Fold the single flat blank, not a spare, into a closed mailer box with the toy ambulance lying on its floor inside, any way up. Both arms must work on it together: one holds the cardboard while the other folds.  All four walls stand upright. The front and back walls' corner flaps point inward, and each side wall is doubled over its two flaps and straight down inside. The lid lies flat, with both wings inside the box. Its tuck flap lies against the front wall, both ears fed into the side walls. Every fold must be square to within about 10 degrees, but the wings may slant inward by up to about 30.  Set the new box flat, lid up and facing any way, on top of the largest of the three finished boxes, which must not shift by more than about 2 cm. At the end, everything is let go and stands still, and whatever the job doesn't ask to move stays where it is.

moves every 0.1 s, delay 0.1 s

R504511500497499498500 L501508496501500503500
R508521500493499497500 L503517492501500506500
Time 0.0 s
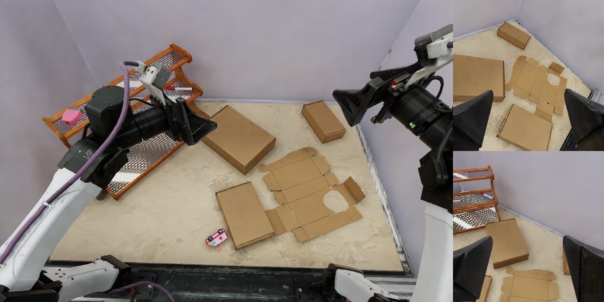C556 R566582348454498589588493546088 L488613351579512560559462429088

R515534501489500495491 L505529485501501509495
R519541501487500495491 L507534478502502511495
R520546502486500494493 L506534475504502512500
R515538501488499495500 L503523482505501510500
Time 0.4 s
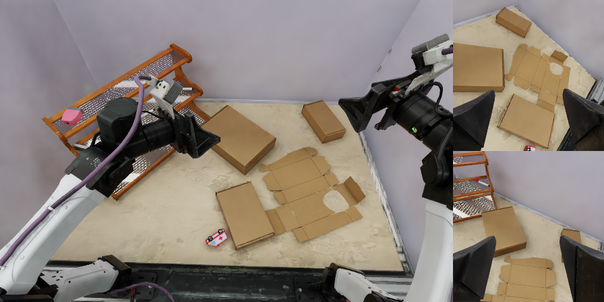C556 R571590348456508589589494545080 L491623346580520557560466428083

R515537501488498495493 L503523484505501510500
R517538502488499495493 L504526484504501510500
R522544503486500495495 L506535480503502511500
R516537503488499496500 L504528483503501509500
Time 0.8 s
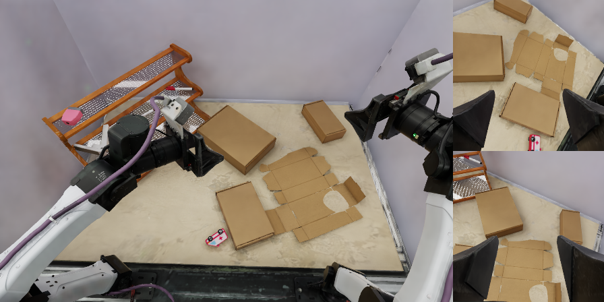C556 R577600348458520589590495544073 L493631339580526554560473425083

R516538502488499496494 L504526484503501509492
R518539502488499495494 L504526484504500510492
R522543501487500495495 L506532479504501511494
R518536502489500496500 L504526484504501509500
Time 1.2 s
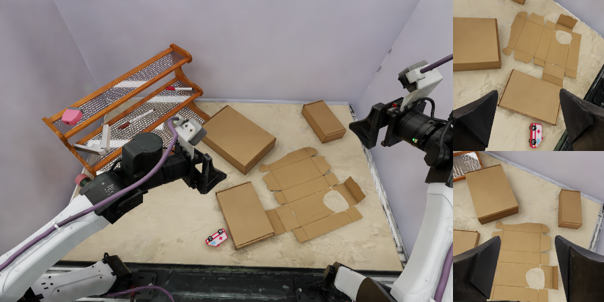C556 R583611349461532586591497542068 L496641333579534551560479422076

R517537502488499496493 L503526486504500509500
R519537502488500496493 L504526486504500509500
R524541502487501495495 L506531482504501510500
R521536501489502495500 L506524484504501508500
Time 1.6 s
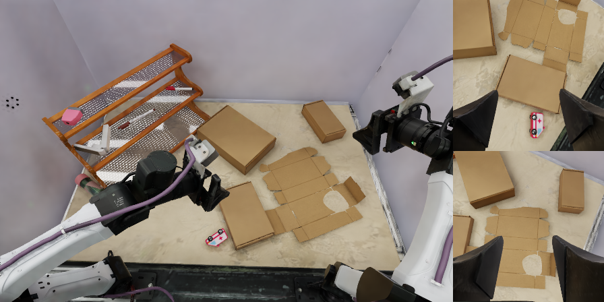C556 R589621350462543582591499542062 L498652326577542549559486420075

R522538501488502495494 L505522487504501507492
R522538501488502494494 L506522487505500507492
R527542502486503494495 L510528482504502508494
R523537502488502495500 L509522487504501506500
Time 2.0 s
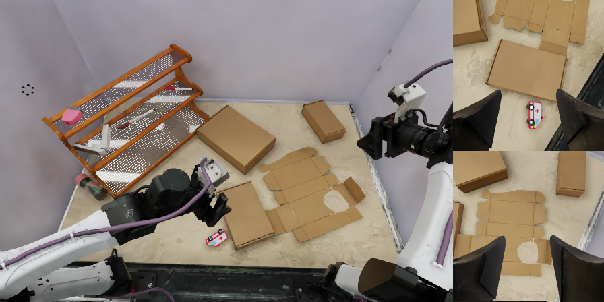C556 R595631351466553578591499541056 L500661319574549546556492418068

R523538501487502495493 L509521492504501504500
R524538500487502495493 L509521496504500503500
R526542501486503494495 L511525492504501503500
R522537500488503495500 L511519493504501502500
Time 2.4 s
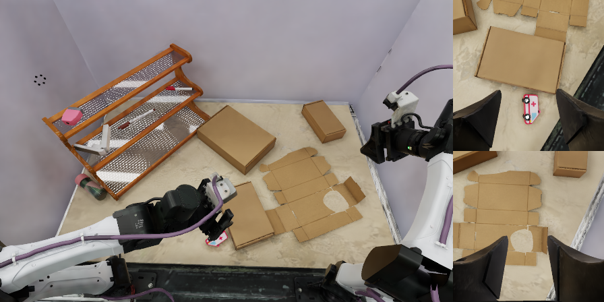C556 R601641352470563572592500539050 L502670314572554544554497416067

R523538500487503495494 L509518498504500499500
R525537500487502494494 L507516504504499497500
R528540501486503494495 L506519505504499496500
R523536500488502495500 L507514505503499496500
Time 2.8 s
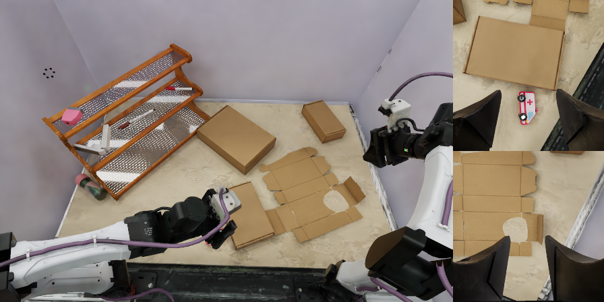C556 R608652353474572564593501537044 L503678311571556543552499415067

R523537500488502495493 L507513505503499496500
R524536501489502495493 L507513505503499496500
R528540504488503494495 L505519504503499497500
R524533503490502495500 L504515504503499498500
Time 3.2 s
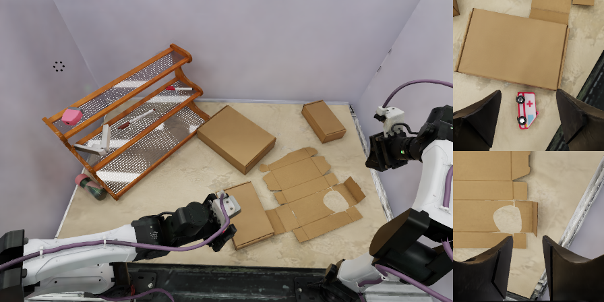C556 R612661353477579556593503535038 L503684311571556543552499415067

R520536504493502496500 L504509504503499498500
R517535504496501496500 L505502504503499497500
R515532504497501496500 L504501504503499497500
R512532505498501497500 L503502503
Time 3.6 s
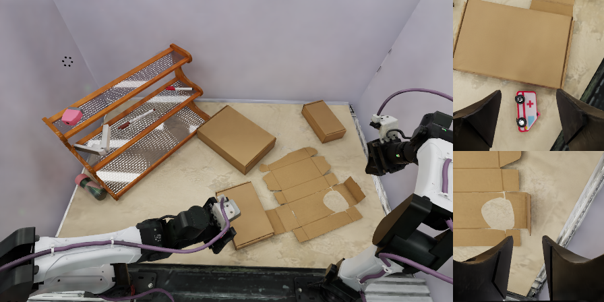C556 R618674354479585548594504533038 L503690311571557543552499415067

R509528505 L502501503
R506525503 L503498503
R505521503 L503498503
R505515504 L502498503
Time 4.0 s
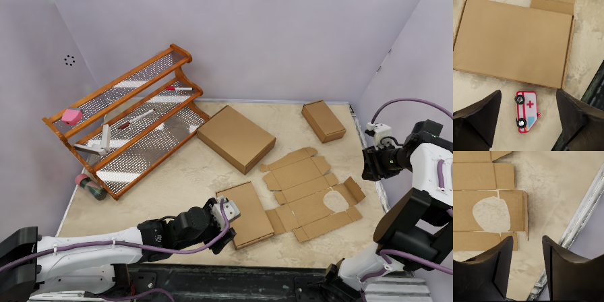C556 R619683353480587546594504533038 L503691311571556543552499415067

R505512503 L502498503
R504510502501500499500 L502498502
R502511500 L502499502
R502511499499500500500 L501499501
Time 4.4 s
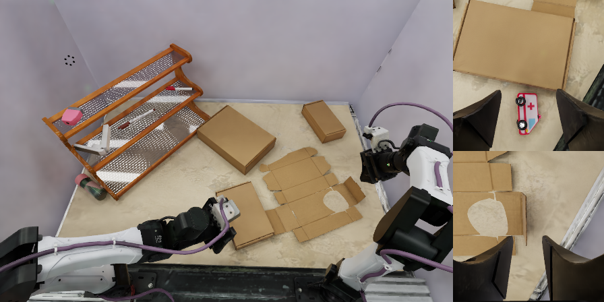C556 R619686354481587546594503533038 L503691311571555544553499415067

R501512499
R501510499
R502508499
R502506499
